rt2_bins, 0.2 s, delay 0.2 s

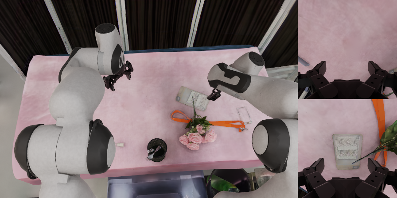R 580 -244 131, 13 28 -95, -90 43 0, 85. L 573 195 216, -7 -5 -100, 66 -75 -1, 85. Camera -13 54 1158, 47 1 -88, 0 -100 -1

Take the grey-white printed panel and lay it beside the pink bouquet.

0 128 128 128 128 128 128 0 128 128 128 128 128 128 0
